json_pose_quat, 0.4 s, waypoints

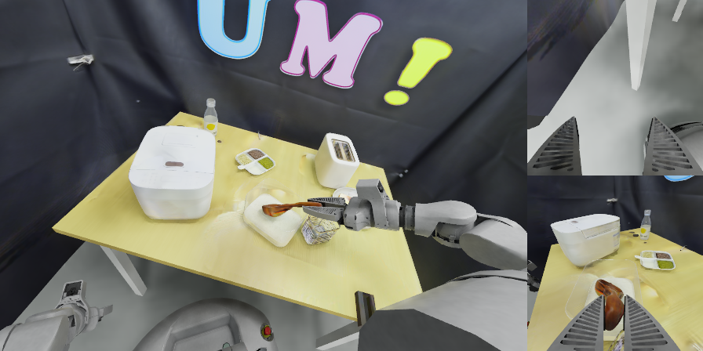R 366 -348 158, 64 54 -55, 62 -78 -5, 31. L 340 343 -227, 35 18 -92, 4 -98 -18, 119. Base. Head -21 46. Camera 53 3 656, 64 -34 -69, -30 -94 18
{"right": {"position": [0.366, -0.348, 0.158], "rotation": [0.178, -0.835, -0.276, -0.442], "gripper": 0.031}, "left": {"position": [0.340, 0.343, -0.227], "rotation": [0.092, -0.980, -0.003, -0.179], "gripper": 0.119}, "base": [0.000, 0.000, 0.000], "head": [-0.360, 0.808]}

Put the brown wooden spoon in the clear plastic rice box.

{"right": {"position": [0.369, -0.349, 0.160], "rotation": [0.176, -0.833, -0.279, -0.444], "gripper": 0.048}}
